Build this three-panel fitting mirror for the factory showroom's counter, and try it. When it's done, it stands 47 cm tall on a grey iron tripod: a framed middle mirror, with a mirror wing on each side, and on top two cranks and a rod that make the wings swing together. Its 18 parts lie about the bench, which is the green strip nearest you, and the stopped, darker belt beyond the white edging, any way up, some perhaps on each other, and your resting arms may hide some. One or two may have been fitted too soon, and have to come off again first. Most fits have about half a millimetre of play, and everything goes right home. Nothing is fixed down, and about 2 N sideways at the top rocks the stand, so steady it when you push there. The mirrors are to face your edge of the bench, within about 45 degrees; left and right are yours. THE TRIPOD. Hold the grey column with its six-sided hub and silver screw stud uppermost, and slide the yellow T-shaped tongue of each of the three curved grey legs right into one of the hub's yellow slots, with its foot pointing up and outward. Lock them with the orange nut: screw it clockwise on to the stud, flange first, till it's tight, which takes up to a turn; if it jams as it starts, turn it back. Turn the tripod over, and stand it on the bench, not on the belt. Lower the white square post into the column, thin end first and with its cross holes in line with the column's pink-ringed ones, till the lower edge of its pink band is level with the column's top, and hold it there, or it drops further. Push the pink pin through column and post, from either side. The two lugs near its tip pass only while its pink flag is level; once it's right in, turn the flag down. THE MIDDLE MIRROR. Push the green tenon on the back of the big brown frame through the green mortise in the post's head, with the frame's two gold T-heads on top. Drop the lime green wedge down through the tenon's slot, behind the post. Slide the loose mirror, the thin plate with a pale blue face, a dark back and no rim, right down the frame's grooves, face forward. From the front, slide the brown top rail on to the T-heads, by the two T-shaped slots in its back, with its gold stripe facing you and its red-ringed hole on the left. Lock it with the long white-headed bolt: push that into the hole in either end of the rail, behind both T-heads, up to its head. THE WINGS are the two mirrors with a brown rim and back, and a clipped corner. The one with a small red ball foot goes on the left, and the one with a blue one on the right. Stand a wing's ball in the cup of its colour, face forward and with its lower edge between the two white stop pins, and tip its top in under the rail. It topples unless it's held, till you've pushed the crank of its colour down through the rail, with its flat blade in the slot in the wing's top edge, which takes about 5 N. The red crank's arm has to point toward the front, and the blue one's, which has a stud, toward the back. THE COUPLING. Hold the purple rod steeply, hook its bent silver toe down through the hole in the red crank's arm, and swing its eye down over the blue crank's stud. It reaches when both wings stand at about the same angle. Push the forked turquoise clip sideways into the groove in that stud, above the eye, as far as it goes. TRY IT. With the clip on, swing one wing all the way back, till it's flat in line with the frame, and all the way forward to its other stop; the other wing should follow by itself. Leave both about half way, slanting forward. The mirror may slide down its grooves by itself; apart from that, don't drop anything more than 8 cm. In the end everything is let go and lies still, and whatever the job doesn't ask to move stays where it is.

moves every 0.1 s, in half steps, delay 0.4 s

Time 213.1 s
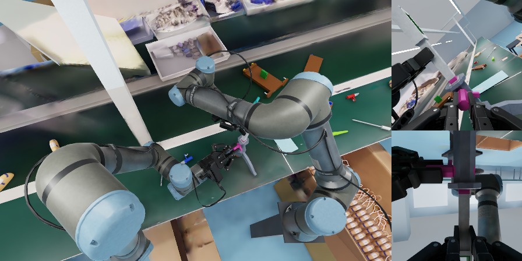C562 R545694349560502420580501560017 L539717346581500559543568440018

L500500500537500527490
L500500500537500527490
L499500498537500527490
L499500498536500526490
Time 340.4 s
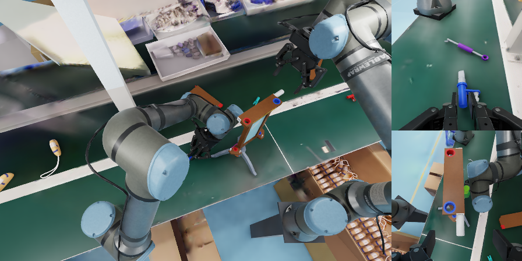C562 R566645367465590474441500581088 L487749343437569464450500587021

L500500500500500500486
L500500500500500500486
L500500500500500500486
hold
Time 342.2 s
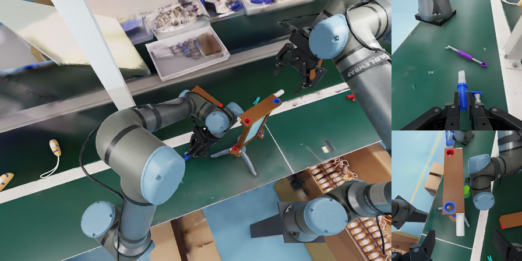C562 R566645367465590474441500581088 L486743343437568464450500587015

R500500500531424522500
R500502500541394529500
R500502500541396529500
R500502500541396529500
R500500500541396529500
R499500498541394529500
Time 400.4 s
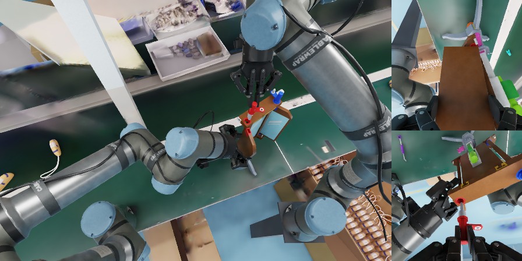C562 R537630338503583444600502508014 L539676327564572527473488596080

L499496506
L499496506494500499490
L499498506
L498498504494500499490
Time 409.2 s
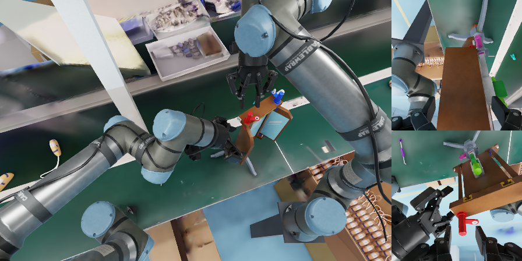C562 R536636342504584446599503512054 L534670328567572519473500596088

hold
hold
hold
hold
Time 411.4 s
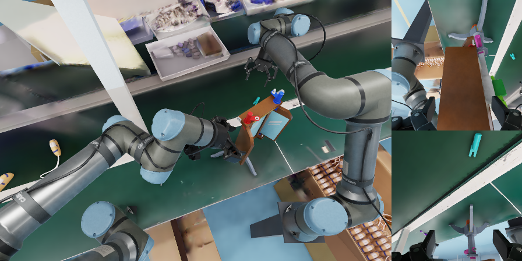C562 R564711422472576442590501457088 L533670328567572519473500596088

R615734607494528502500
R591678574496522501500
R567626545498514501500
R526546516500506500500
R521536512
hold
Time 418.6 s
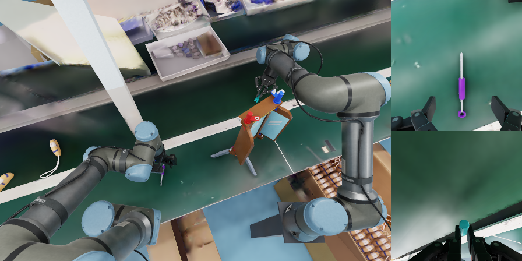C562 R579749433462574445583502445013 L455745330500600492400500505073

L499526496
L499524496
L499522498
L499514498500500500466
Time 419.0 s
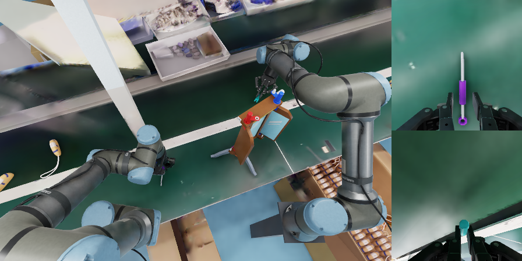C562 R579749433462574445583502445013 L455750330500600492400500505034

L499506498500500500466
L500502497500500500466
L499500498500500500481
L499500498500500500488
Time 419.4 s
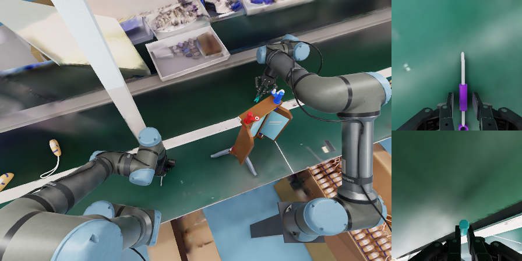C562 R579749433462574445583502445013 L455754329500600491400500505034

L499500498500500500488
L500502497500500500488
hold
hold
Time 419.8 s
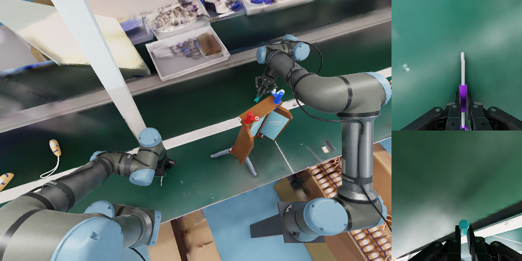C562 R579749433462574445583502445013 L455754329500600492400500505012

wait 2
L500488500
L500476500
L501466502
L500466503
L500464503
L500476503
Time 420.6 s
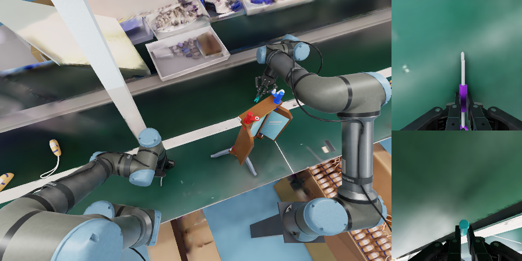C562 R579749433462574445583502445013 L455752329499600491400500505012

L501488502
hold
hold
hold
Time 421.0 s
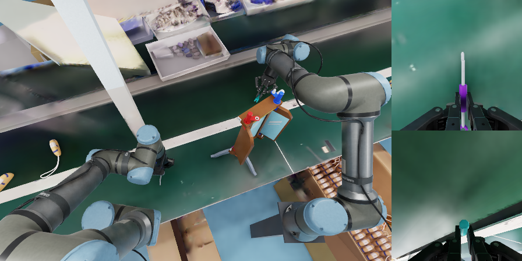C562 R579749433462574445583502445013 L455746329500600491400500505012

R500488497
R499458491501494502490
R497412480501486504490
R497364465502478506490
R497324448501474509490
R500292428501470512490
R504272408501466514490
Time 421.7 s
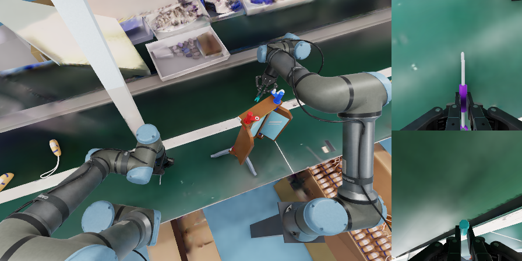C562 R579742431463574444585503447013 L455746329500600491400500505012

R510260389502464516490
R515258368502464516490
R520262354500464517490
R526276345499466516490
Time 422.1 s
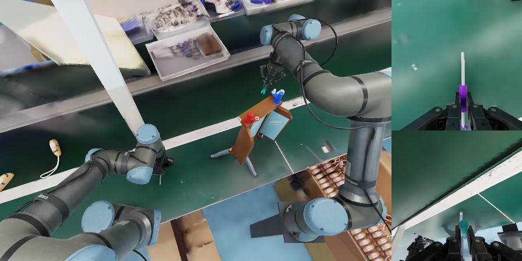C562 R579708419468572438593509463013 L455746329500600492400500505012

R530296344499468516490
R532326353498472514490
R529358370498476514490
R525394398497482510490
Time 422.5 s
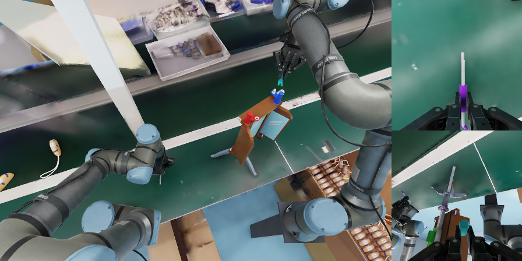C562 R582665394476569432597519485013 L455746329500600492400500505012

R516436434499488506490
R506472471
R501494494
hold
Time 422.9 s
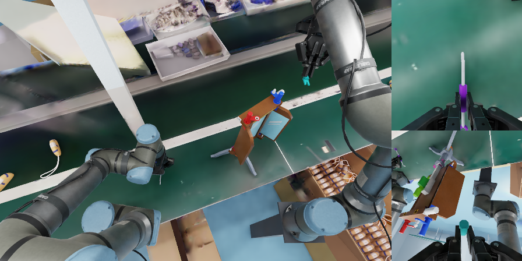C562 R588637370481566427596527500013 L455746329500600492400500505012

hold
hold
hold
hold
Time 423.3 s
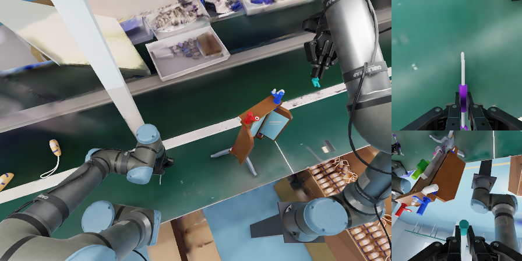C562 R588634367482566427596528502013 L455746329500600492400500505012

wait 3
L501494504501498502490
L505476511504492502490
L510448517509482506490
L518418521513474508490
L523392521518468507490
L526372516520462507490
L526360506524458505490
L525354494524458502490
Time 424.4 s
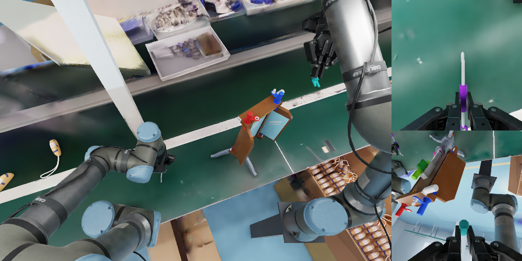C562 R588634367483566427596528502013 L457739331497600496400497496012

L521354482526460498490
L516362474524464495490
L510380470521468495490
L504408472515474494490
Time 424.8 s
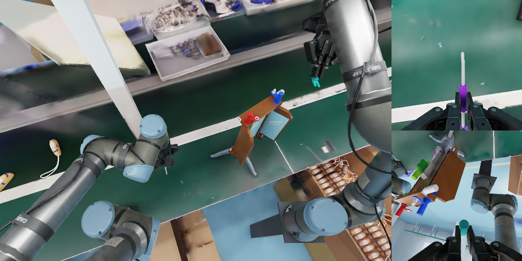C562 R588634367483566427596528502013 L462714333494599509404496471012

L503444480510484497490
L500476490504492499490
L499494498
hold
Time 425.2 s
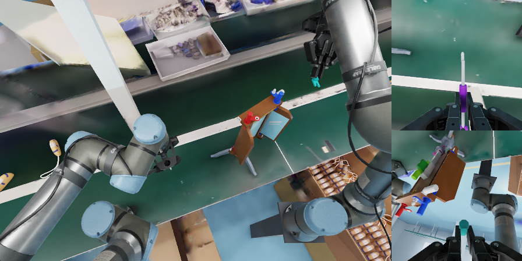C562 R588634367483566427596528502013 L464692328494598521412504452012

hold
hold
hold
L508494501502504499490
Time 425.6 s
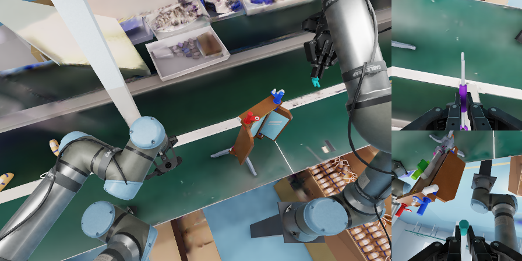C562 R588634367482566427596528502013 L464689327494597522414506449012

L538478505502512496490
L581454506507524492490
L627432501509534489490
L667416485511544485490
L701404463510552480490
L725396432511558477490
L738394398510562476490
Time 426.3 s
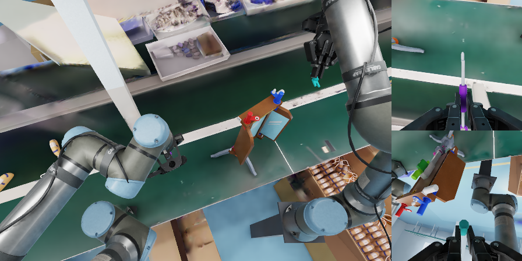C562 R588634367482566427596528502013 L476682328500597526409511460012

L741396362507564475490
L728404331504562475490
L707414309502560476490
L674426304500554480490
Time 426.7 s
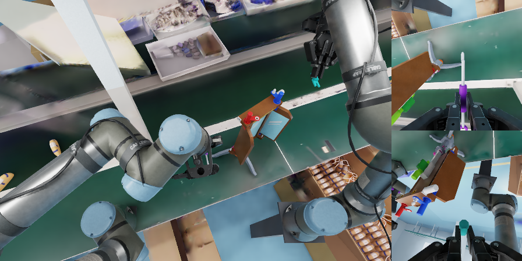C562 R588634367482566427596528502013 L514663318523593529403525495012

L636440317500546483490
L595456349498534487490
L556476400499520491490
L524490455499510496490
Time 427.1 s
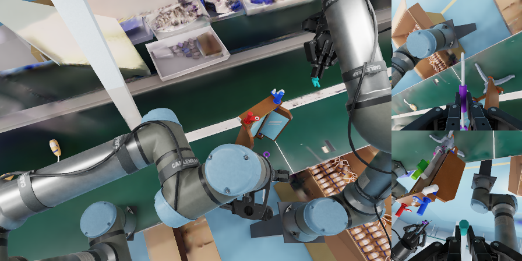C562 R588634367482566427596528502013 L552647286545587518413539530012

L506498488
hold
hold
hold
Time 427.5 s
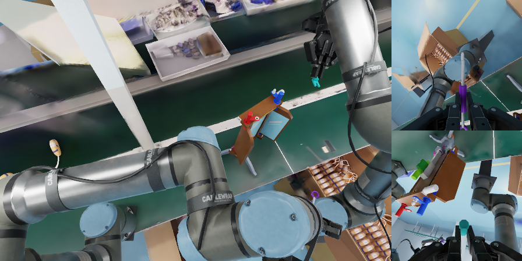C562 R588634367483566427596528502013 L565641265553584509422544543012

L502500513504500499490
L507496550515500497490
L508488603530500493490
L505480652543500491490
L492470689553498491490
L476462711561494495490
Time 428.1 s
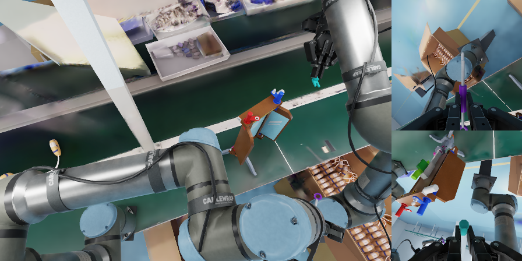C562 R588634367483566427596528502013 L566640267554583511422544545012

L457456719564490500490
L438454711565488504490
L424454691560486511490
L421458659551486512490
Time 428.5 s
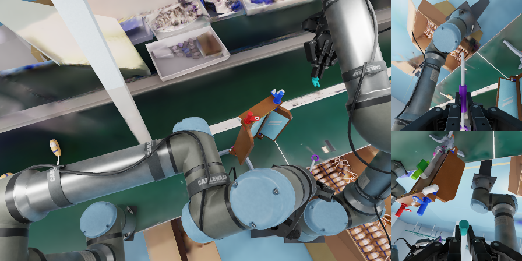C562 R588634367483566427596528502013 L565636299558573536424532556012

L431466619538486512490
L453480574525490507490
L476492532511496505490
L491498509
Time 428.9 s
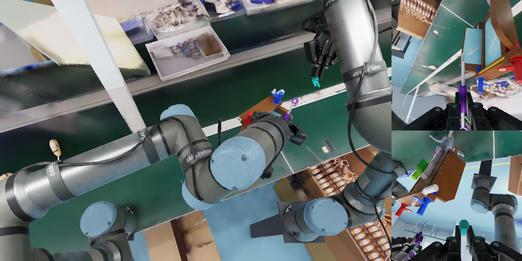C562 R588634367483566427596528502013 L553627334550557565418506557012

hold
hold
hold
L501502502
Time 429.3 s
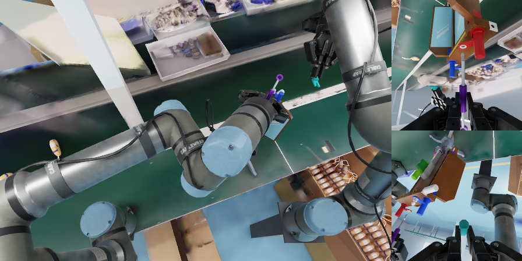C562 R588634367483566427596528502013 L547625343546551573416498554012

L502502506
L501506504
L501510502
L500512497
L500510497
L500510500
L500510500
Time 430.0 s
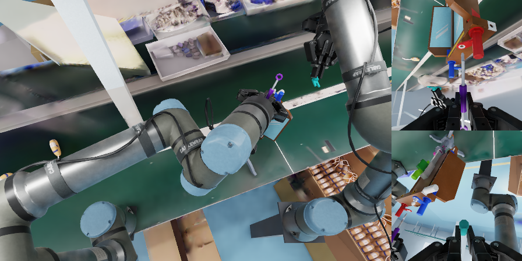C562 R588634367483566427596528502013 L547625343546551573416498554012

L500510500
L499508498
L500506500
L500506500
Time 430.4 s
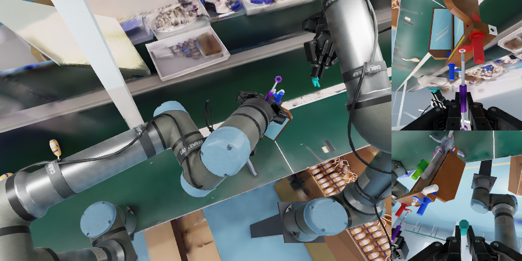C562 R588634367483566427596528502013 L547627343546551573416498555012

L500506500
L499508498
L499508498
L499506498
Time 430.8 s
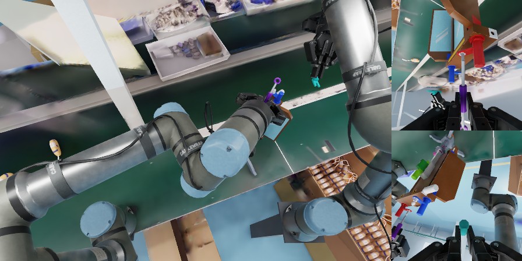C562 R588634367483566427596528502013 L547628343546551573416498555012

L500504500
L500504500
L500506500
L499508498
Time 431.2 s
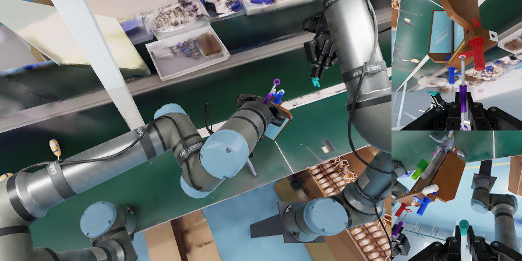C562 R588634367483566427596528502013 L547629343546551573416498555012

L500506497
L500502500
hold
hold
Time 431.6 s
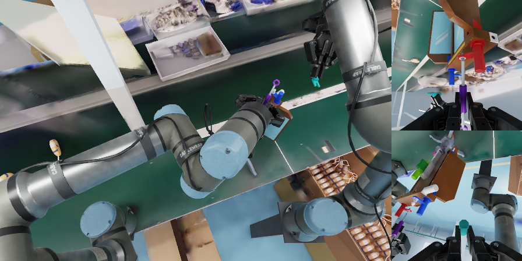C562 R588634367483566427596528502013 L547630343546551573416498555012

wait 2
L502506503489502505490
L506510508478500511490
L508514514469500518490
L509514513468498521490
L508516514466500522490
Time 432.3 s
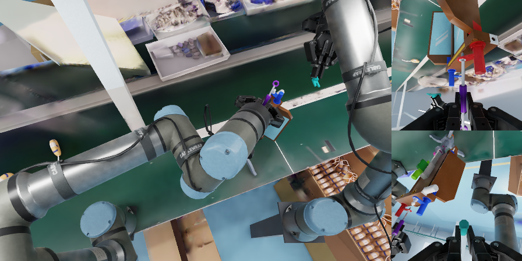C562 R588634367483566427596528502013 L547631343546552572416498555012

L509516513468500521490
L505512511478500514490
L506512508481500514490
L503512508481498514490
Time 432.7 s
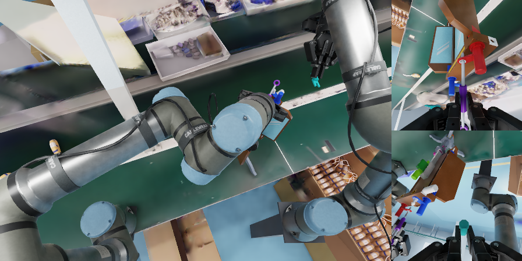C562 R588634367483566427596528502013 L548633345538570560416498555012

L504512509478498514490
L503512508479498513490
L505512506481500511490
L505510506482500513490
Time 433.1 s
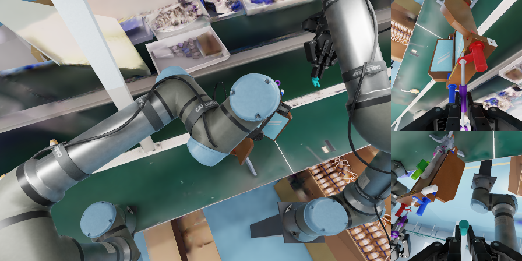C562 R588634367483566427596528502013 L549636347530582549417498555012

L505510506484500512490
L502506503490500507490
L502508503489500505490
L500508503489500505490
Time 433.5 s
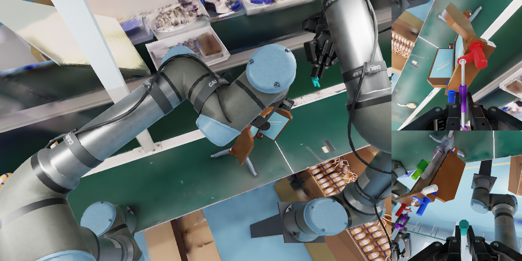C562 R588634367483566427596528502013 L550638348524589539416498555012

L501508504489500508490
L501508504490500507490
L502506503490500507490
L502506503491500504490
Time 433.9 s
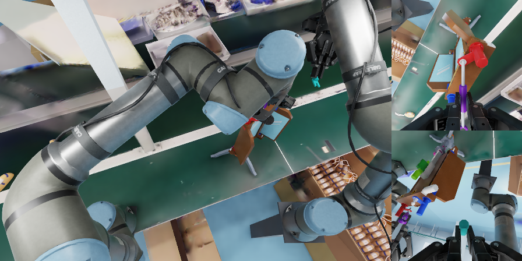C562 R588634367483566427596528502013 L550639348520593532416499555012

L501506502492500506490
L500504503
L501502502494500505490
L501504502494500505490
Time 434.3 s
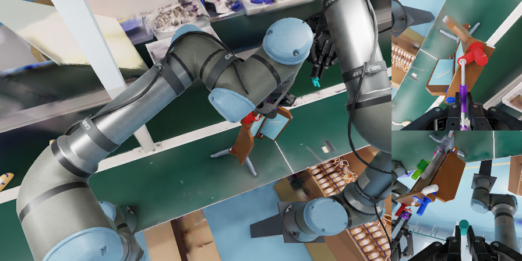C562 R588634367483566427596528502013 L550640349516595526417498555012

L501506502492500506490
L500508503492500506490
L500506503491500504490
L501506502492500506490
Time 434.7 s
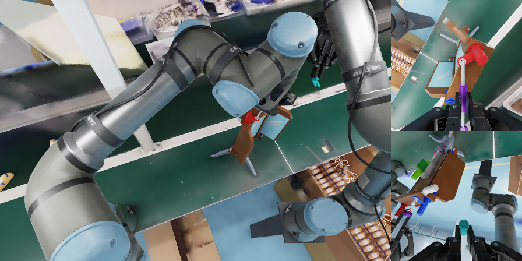C562 R588634367483566427596528502013 L551641349513597522417498555012

L501506502492500506490
L501506502492500506490
L501504502
hold
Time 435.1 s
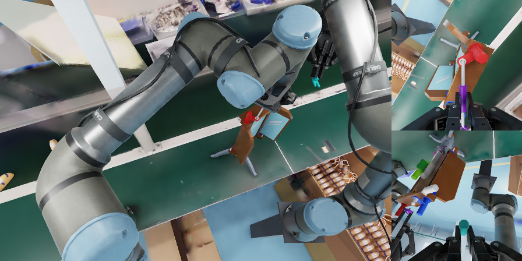C562 R588634367483566427596528502013 L550642349510598517417499555012

hold
hold
hold
hold
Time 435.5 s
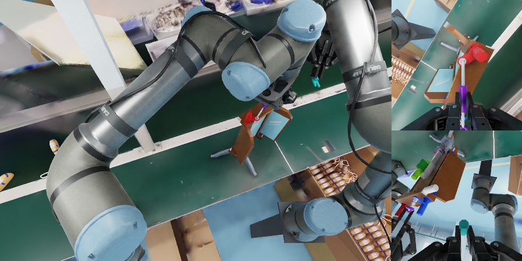C562 R588634367483566427596528502013 L551642349507599514417498555012

L499500498
L499502498498500501490
L500504500495500504490
L500506500491500504490
L501506502489500505490
L500506500492500506490
L501504502494500505490
L500506500494500505490
L500506500494500505490
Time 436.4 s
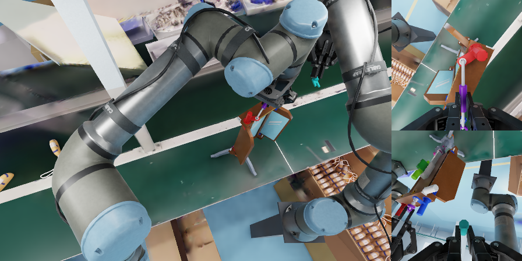C562 R588634367483566427596528502013 L551643349505599509417499555012

L500506500492500506490
L500506500492500506490
L501506502492500506490
L500506500494500505490
